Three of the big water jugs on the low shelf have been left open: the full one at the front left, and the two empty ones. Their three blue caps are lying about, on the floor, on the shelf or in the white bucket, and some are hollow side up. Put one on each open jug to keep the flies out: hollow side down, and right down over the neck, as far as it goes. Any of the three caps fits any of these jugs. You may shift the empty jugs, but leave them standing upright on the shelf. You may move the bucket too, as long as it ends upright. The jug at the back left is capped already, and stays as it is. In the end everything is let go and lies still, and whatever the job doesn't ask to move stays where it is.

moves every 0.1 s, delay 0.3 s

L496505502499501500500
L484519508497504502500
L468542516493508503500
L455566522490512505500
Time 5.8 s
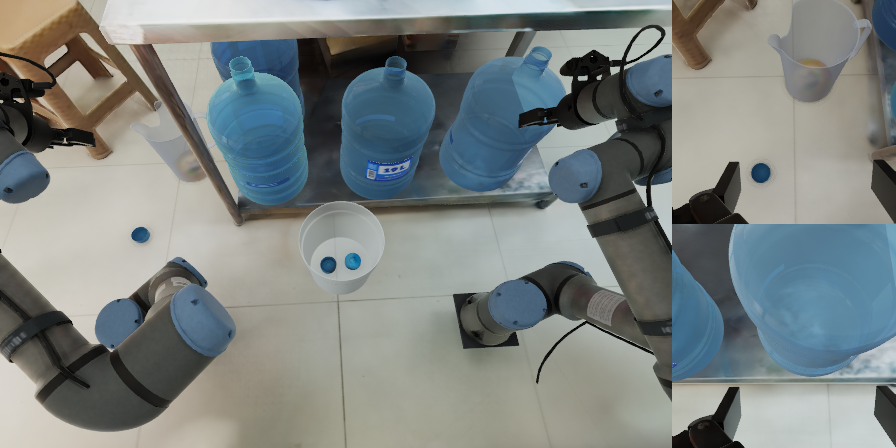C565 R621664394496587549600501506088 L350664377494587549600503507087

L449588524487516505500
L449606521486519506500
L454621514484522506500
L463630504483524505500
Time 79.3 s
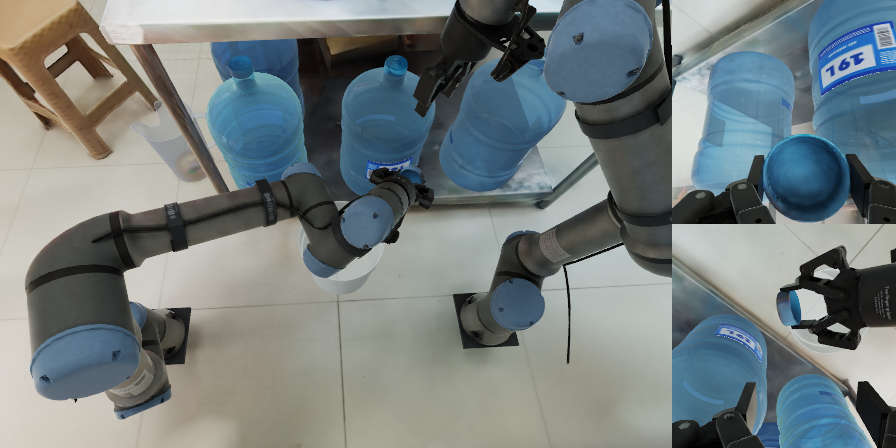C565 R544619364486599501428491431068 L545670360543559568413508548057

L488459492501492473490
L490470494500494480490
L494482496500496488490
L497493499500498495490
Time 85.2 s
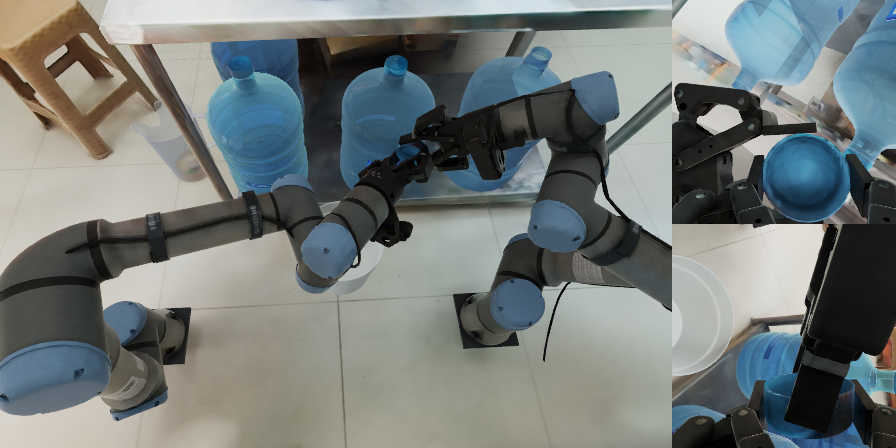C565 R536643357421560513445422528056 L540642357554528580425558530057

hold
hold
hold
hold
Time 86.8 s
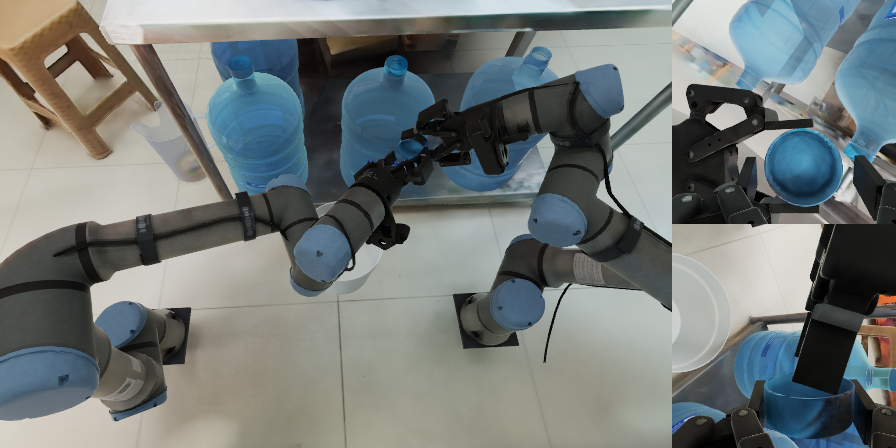C565 R536641358421560513445422528056 L538639354554528579425558531067

R502497503 L498495496
R501497502 L499495496
R501498502 L498495496
R502498501 L499496497
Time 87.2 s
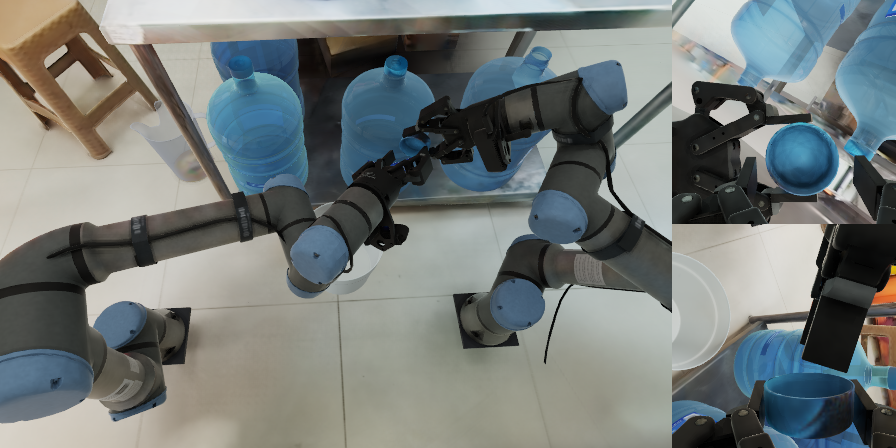C565 R537640359421560513445422528056 L537637353554528579425558531067

R502498502 L499496497
R501498501 L500497497
R501498502 L499497497
R501498501 L499497497
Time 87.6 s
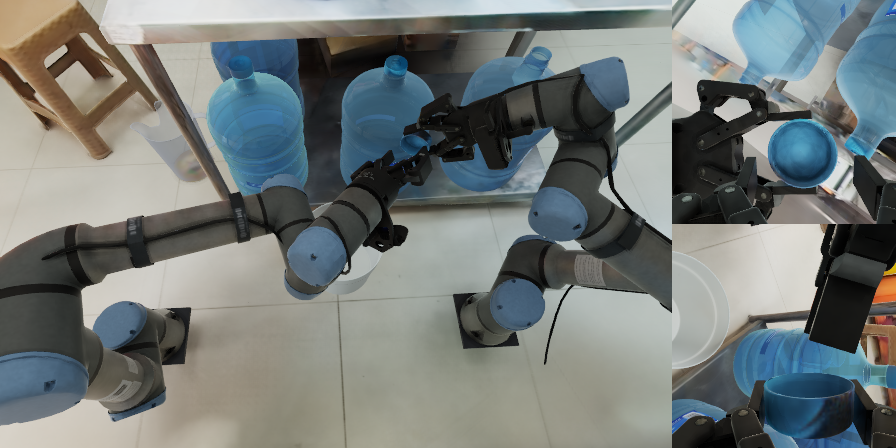C565 R537639360421560513445422528056 L536636352554528579425558531067

R501498501 L499497498
L500498498
R501499501 L499497498
R501499501 L499497498
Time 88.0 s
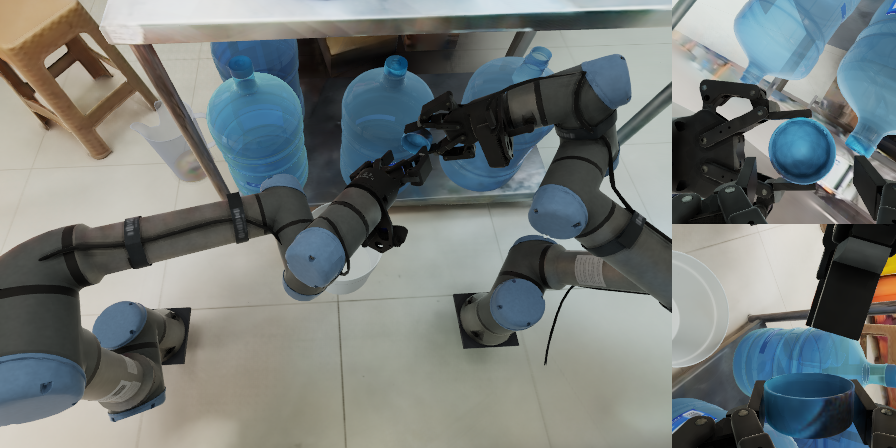C565 R538639360421560513445422528056 L536635351554528579425558531067

R501498501 L499497498
R501499501 L500498498
R501498501 L500498497
R501499502 L500497497
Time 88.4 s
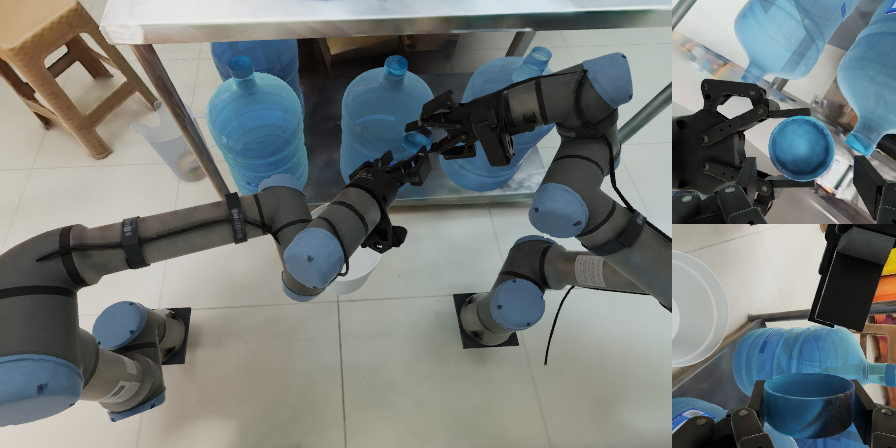C565 R538638360421560513445422528056 L535634350554528579425558531067

R501498501 L499497498
L500498499
hold
hold
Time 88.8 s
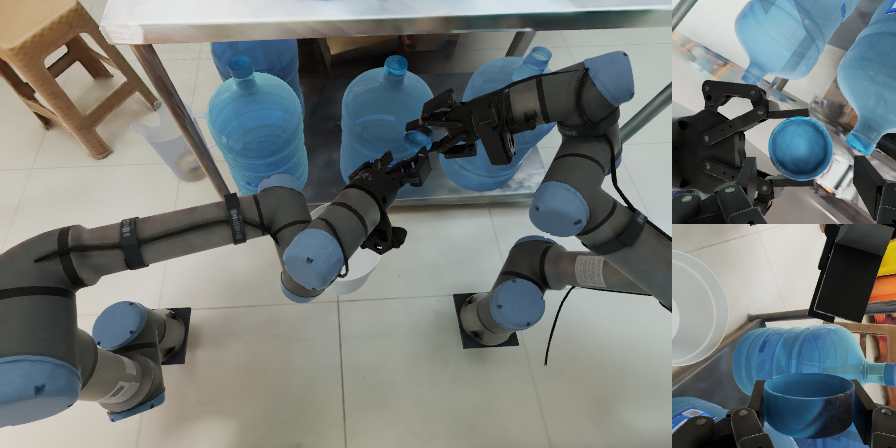C565 R538638361421560513445422528056 L535633350554528579425558531067

hold
R500501505502501500490
R500503519506502499490
R501506539514505498490
R505510561521508496490
R512510577528511493490
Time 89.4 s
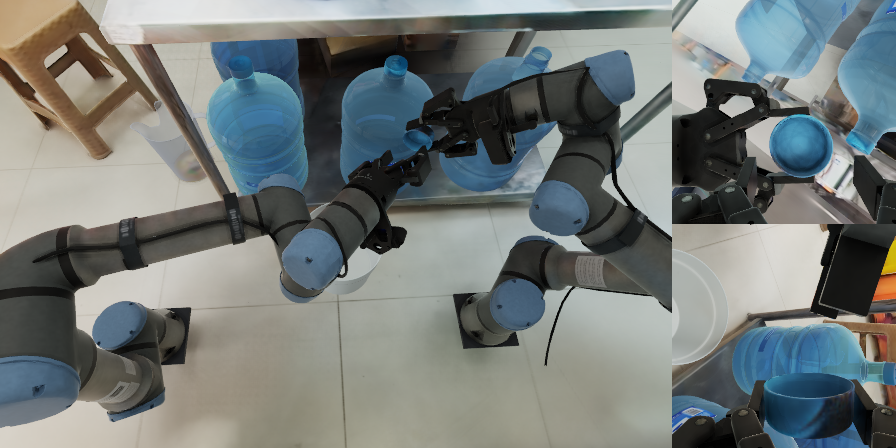C565 R538638362421560514445421527056 L535633349554528579425558531067

R522511592532513490490
R534510599535515486490
R548510603535518482490
R563507600535521477490
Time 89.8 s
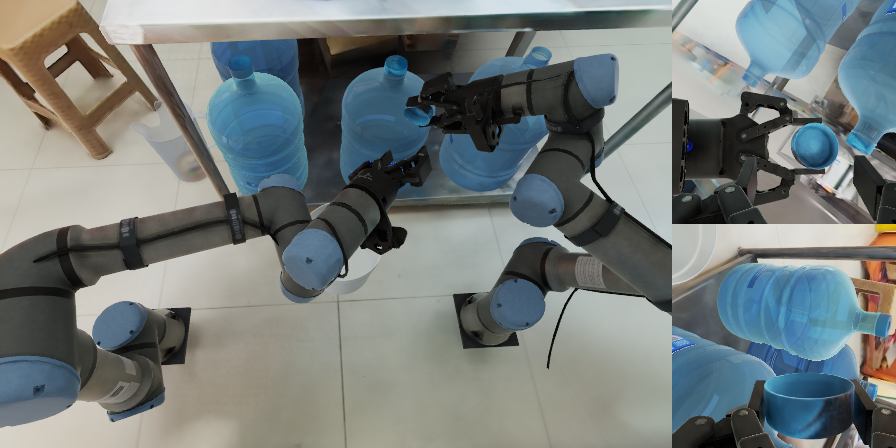C565 R542640384428558538441420512056 L535633349554528579425558531067

R577505594533523474490
R588504583530525471490
R596504568525526470490
R600503552520527470490
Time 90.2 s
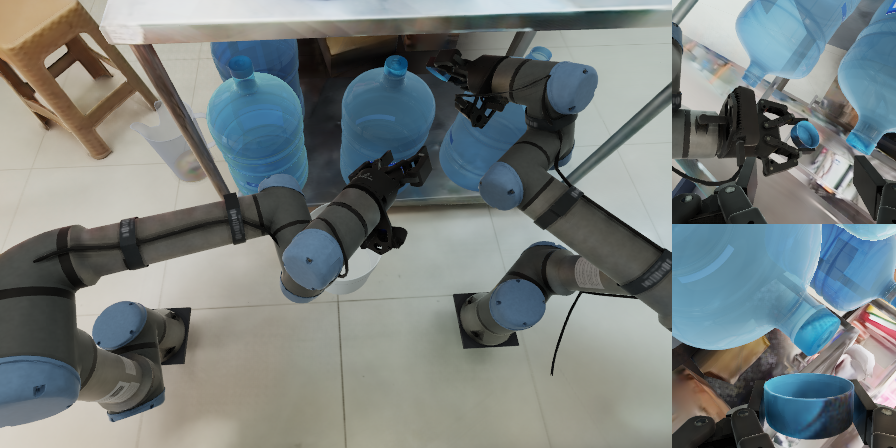C565 R562643419455548575423436495056 L535633349554528579425558531067

R600503536515526471490
R594504522511525473490
R584505511507523477490
R570505503504520481490
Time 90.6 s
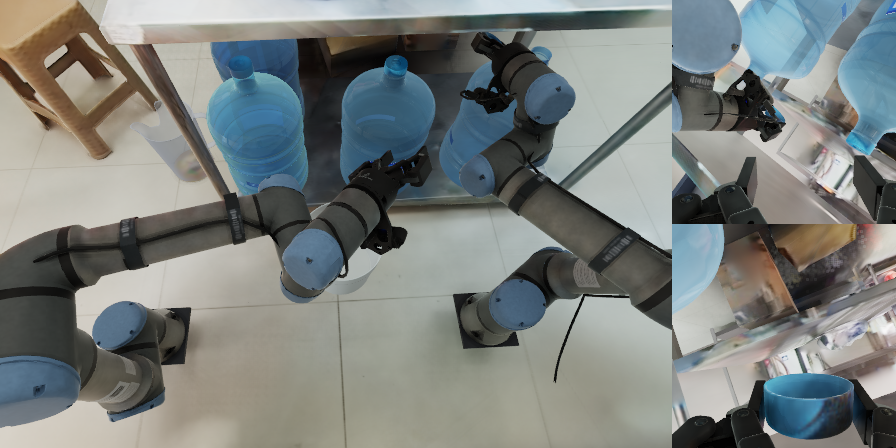C565 R597643441499532595405470509056 L535633349554528579425558531067

R552504499502516486490
R532503497501510491490
R514502498500504496490
R504501499
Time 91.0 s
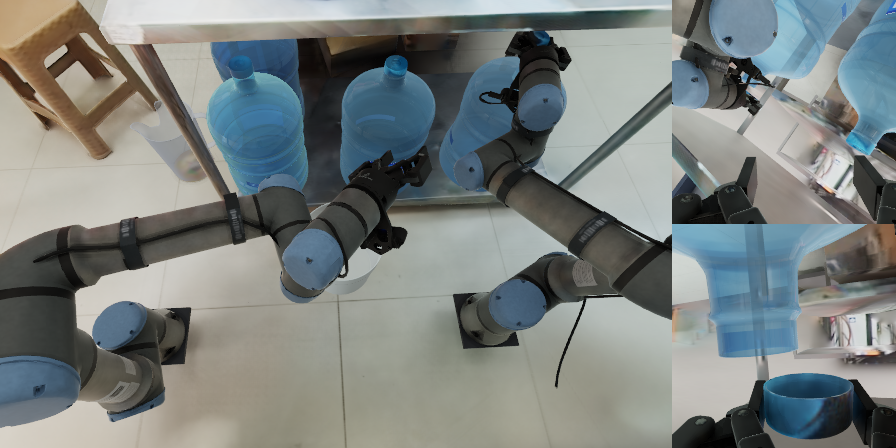C565 R626644444533520592406495534056 L535633349554528579425558531067

hold
hold
hold
R500503500
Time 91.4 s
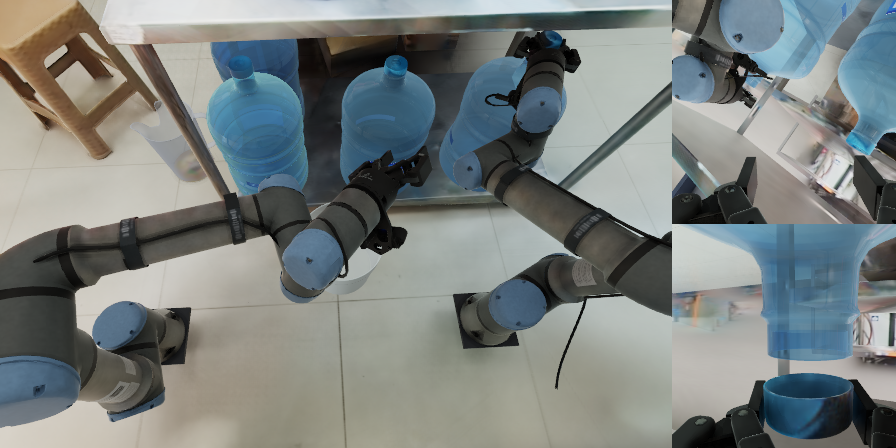C565 R631645444539517590408500540056 L535633349554528579425558531067

R500505499
R499506499
R499506499
R498505500
R499505500
R498505500
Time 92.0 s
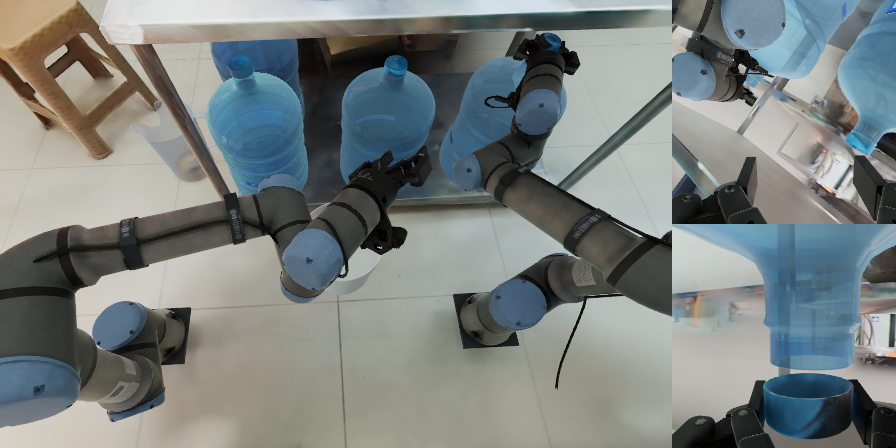C565 R632646443539517590408501540056 L535633349554528579425558531067

R499504500
R499504500
R499503500
R499504500
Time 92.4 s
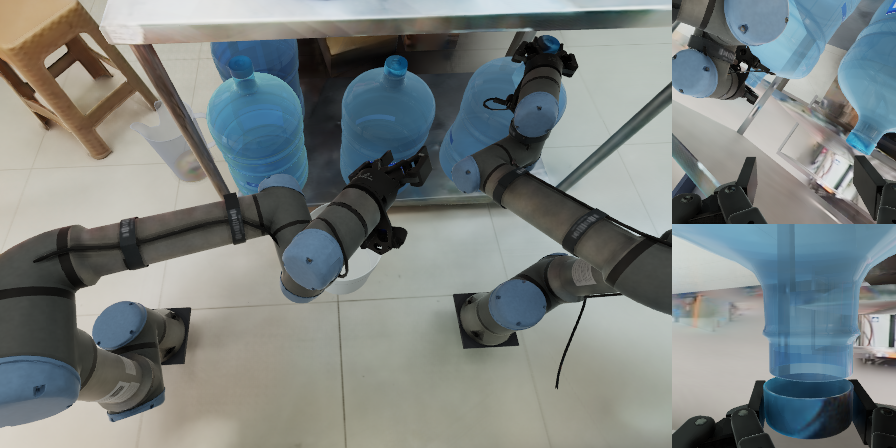C565 R631648443539517590408500540056 L535633349554528579425558531067

R499503500
R499504501
R499503501
R499503501
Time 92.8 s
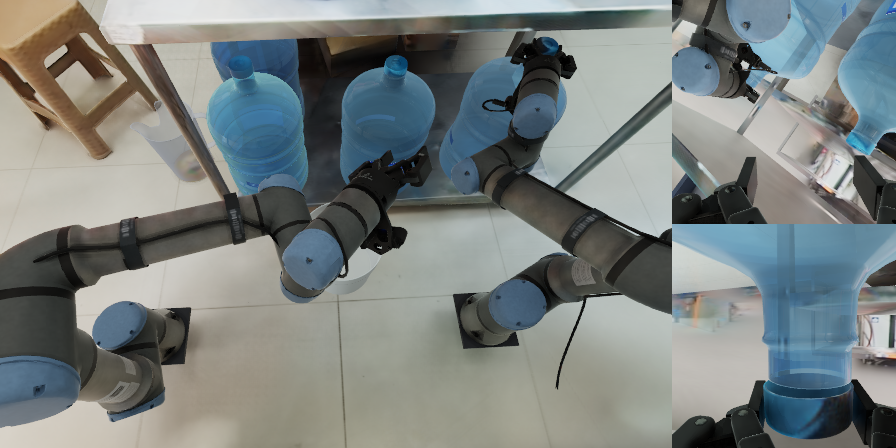C565 R631649443539517590408500540056 L535633349554528579425558531067

R500503500
R500503500
R500504500
R500503500
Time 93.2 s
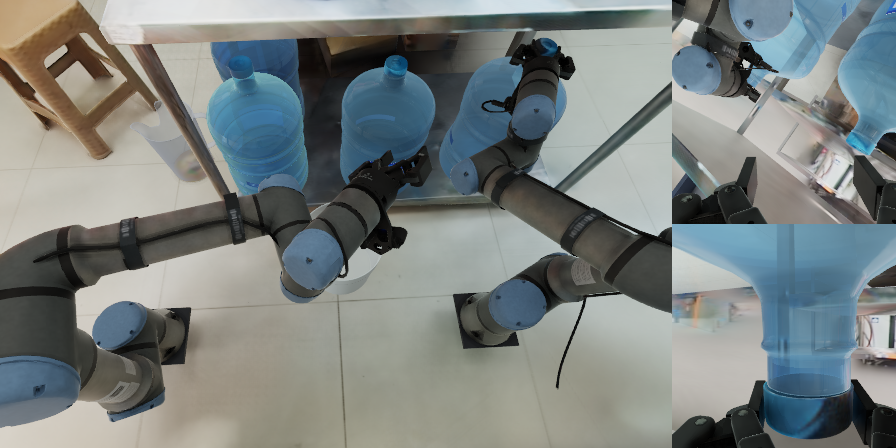C565 R631650443539517590408500540056 L535633349554528579425558531067

R500503500
hold
hold
hold
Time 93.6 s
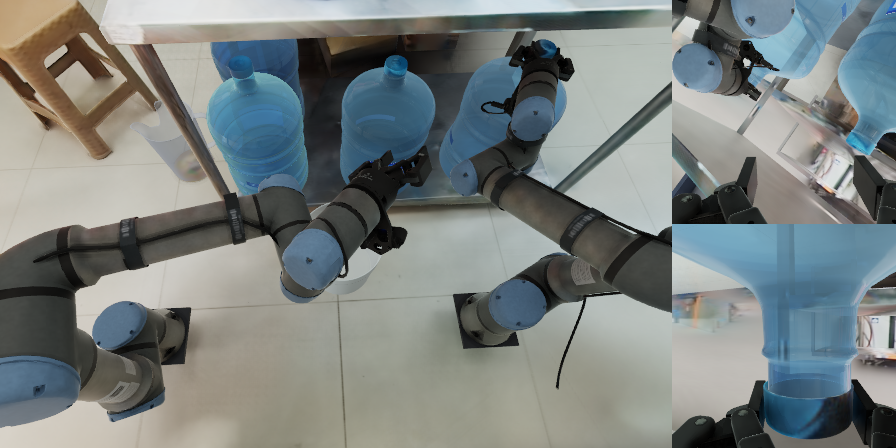C565 R631651443539517590408500540056 L535633349554528579425558531067

hold
R499505500
R499509500
R499511500
R500509500
R500506500
R500506501
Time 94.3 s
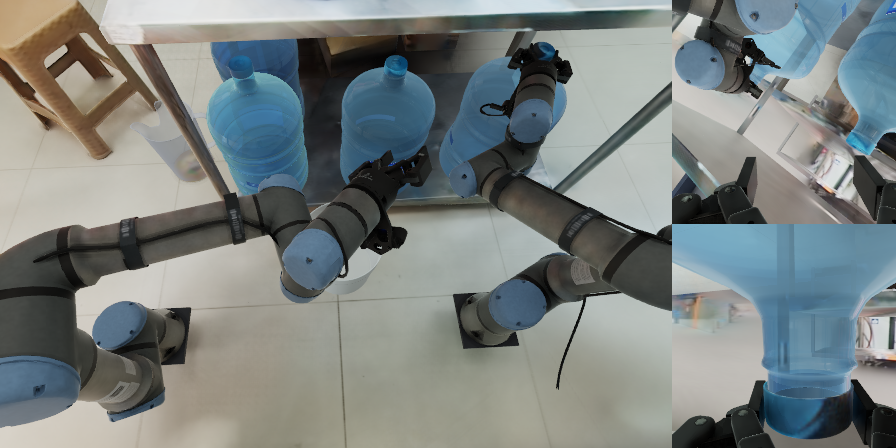C565 R631653443539517590408500540056 L535633349554528579425558531067

R500505501
R500505501
R499504500499500500522
R499504500499500500522
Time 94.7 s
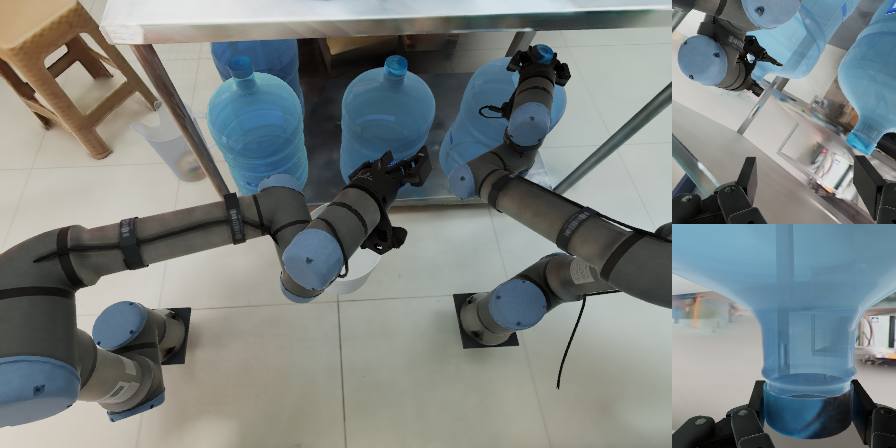C565 R631654443539517590408500540056 L535633349554528579425558531067

R500504500499500500522
R500501500500500500514
hold
hold
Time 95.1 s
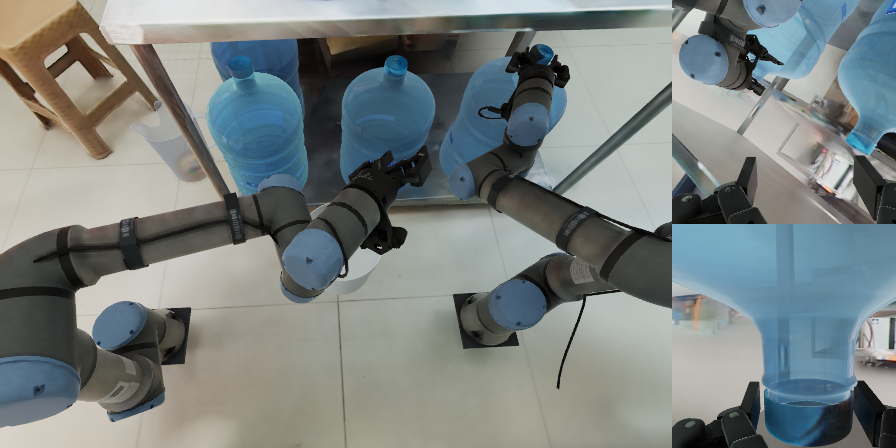C565 R631655443539518590408500540070 L535633349554528579425558531067

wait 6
R500494500500500500506
R500488500500500500506
R500482500500500500506
R500482500
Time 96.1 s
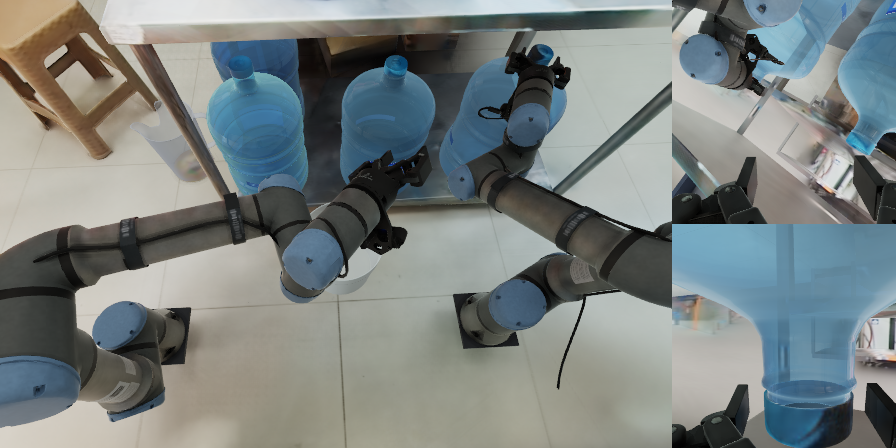C565 R631655443539518590408500540078 L535633349554528579425558531067

R500482500
R500482500
R500485500
R500491500
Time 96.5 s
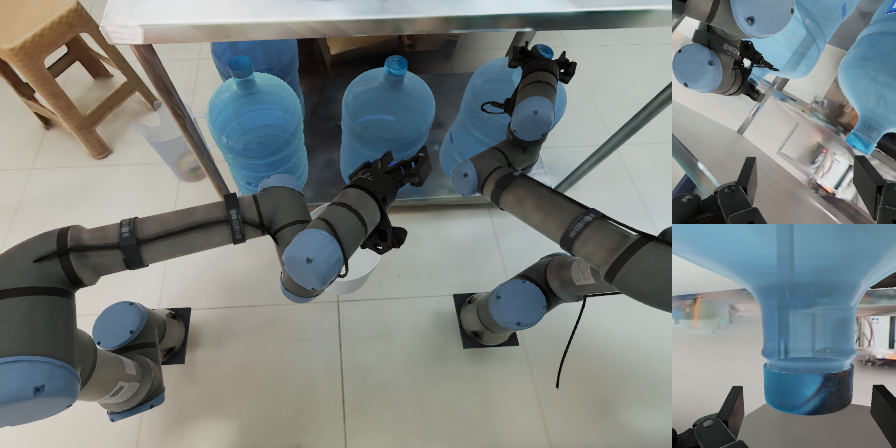C565 R631650443539518590408500540084 L535633349554528579425558531067

R500497500
hold
hold
R500503500500500500489
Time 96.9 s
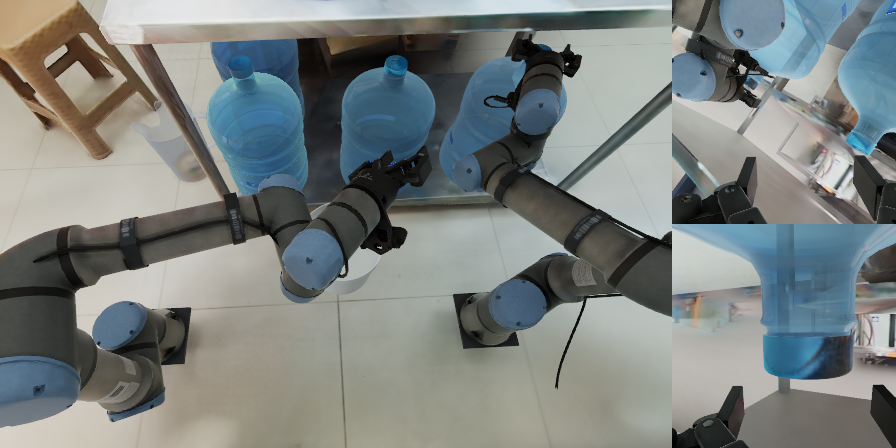C565 R631646443539518590408500540084 L535633349554528579425558531067

R500507500500500500489
R500510500500500500489
R500510501
R500509501
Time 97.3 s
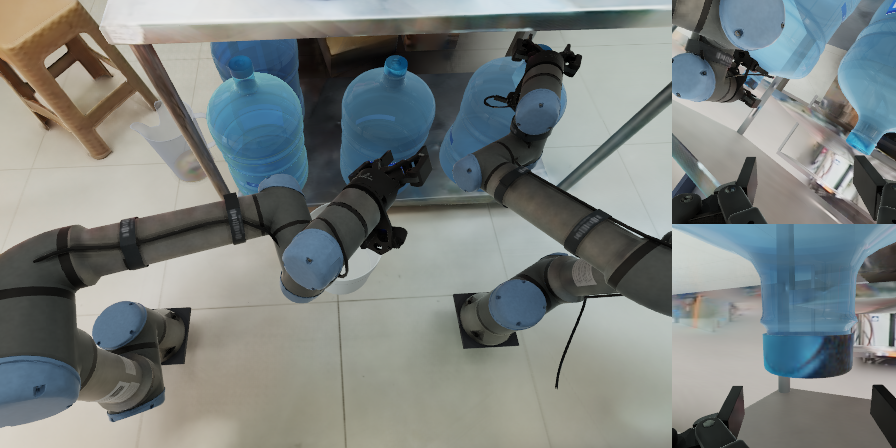C565 R631646443539518590408500540079 L535633349554528579425558531067

R500509500
R500508500
R500508500
R500507501
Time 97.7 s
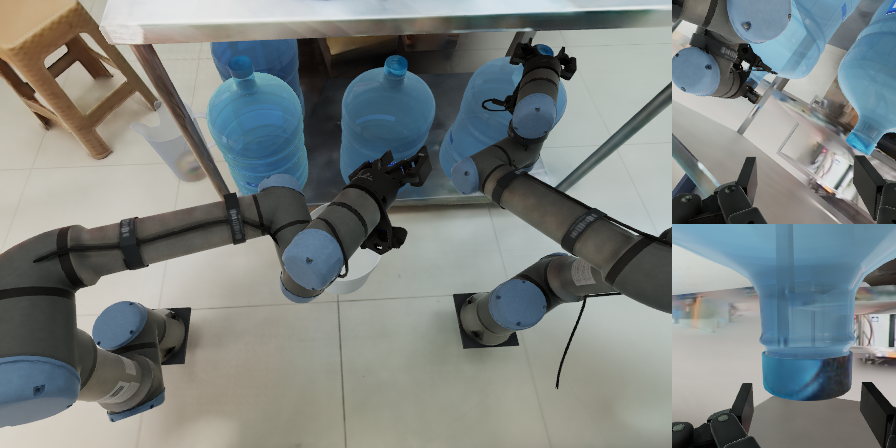C565 R631649443539517590408500540073 L535633349554528579425558531067

R500506500
R500505500
R500505500
R500505500
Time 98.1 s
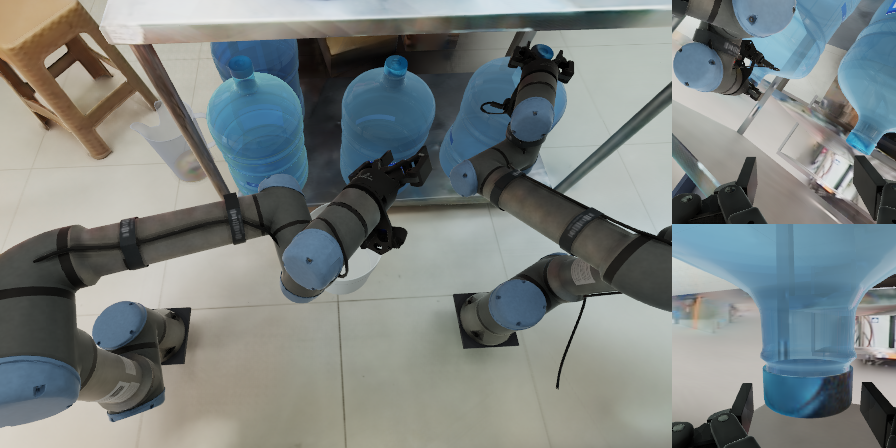C565 R631651443539517590408500540073 L535633349554528579425558531067

R500505500
R500505500
R500505500
R500504500
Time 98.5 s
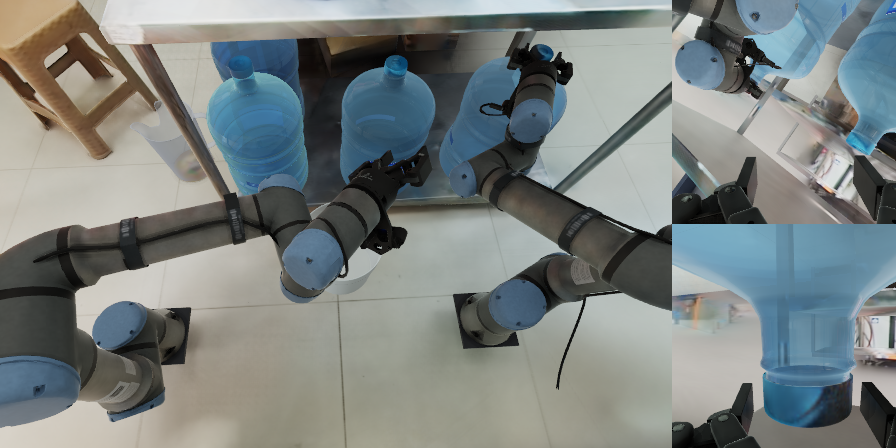C565 R631652443539517590408500540073 L535633349554528579425558531067

R500503500500500500467
R500502500500500500467
R500502500500500499468
R500502500500500499483
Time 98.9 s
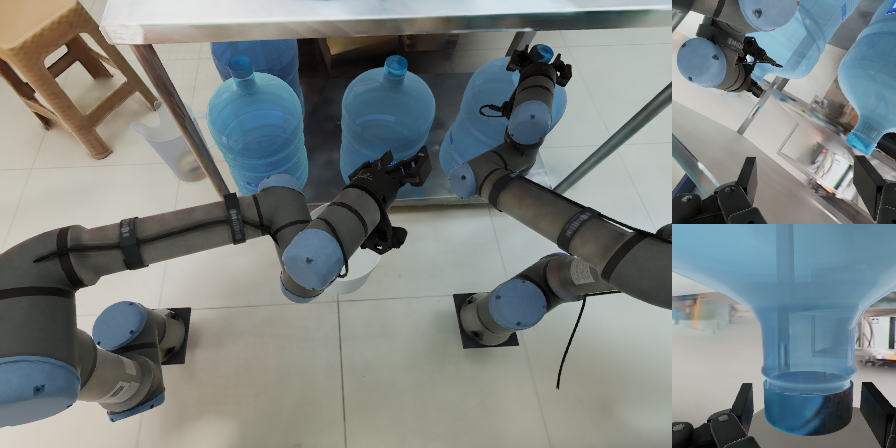C565 R631654443539517590408500540073 L535633349554528579425558531067

R500502500500500499484
R500502500499500500484
R500501501499500500484
hold
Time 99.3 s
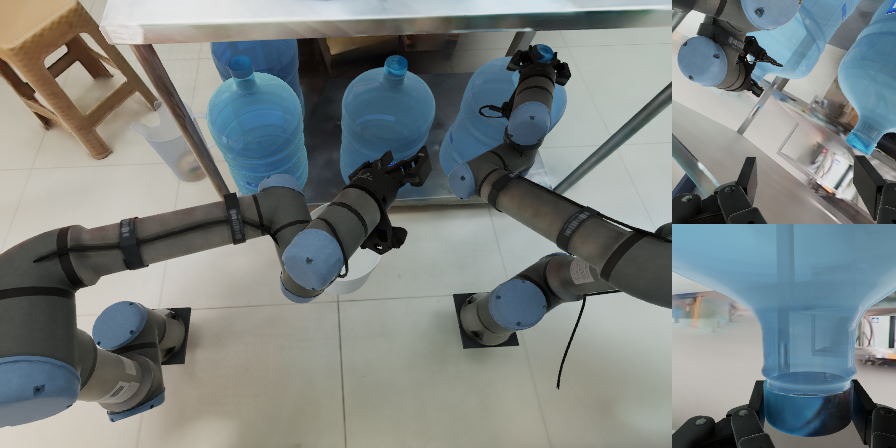C565 R631654443539517590408500540056 L535633349554528579425558531067

hold
hold
hold
R500502500
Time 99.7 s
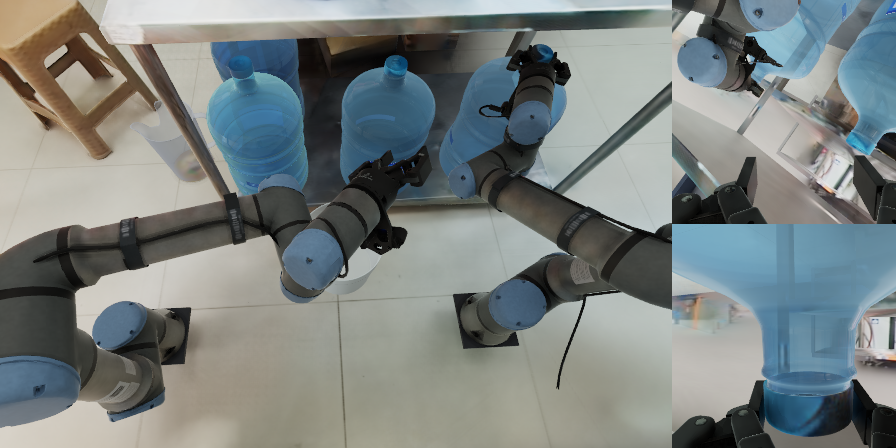C565 R631654443539517590408500540056 L535633349554528579425558531067

R500503500
R500504500
R500504500
R500505500
R500505501
R500506501
R500505501
R500505500
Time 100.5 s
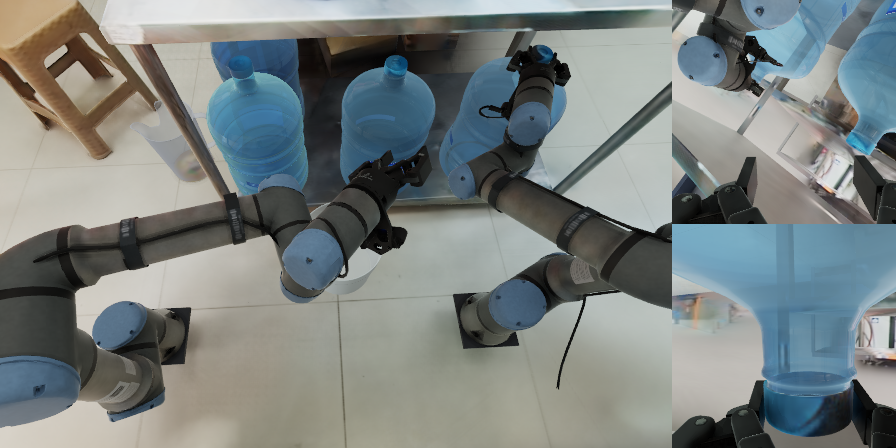C565 R631654443539517590408499540056 L535633349554528579425558531067

R500505500
R500505501
R500504501
R500504501
R500504501
R500504501
R500504500
R500504500
R500504501
R500504501
R500504501
R500504500
R500503500
R500501501
R500502501499500499522
R500502501499500500522
R500502500500500500522
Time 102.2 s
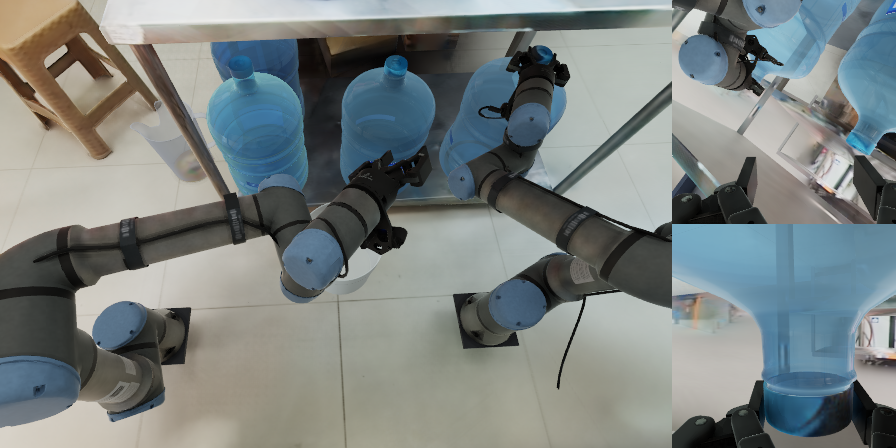C565 R631654443539517590408499540056 L535633349554528579425558531067

R500500500500500500514
hold
hold
hold
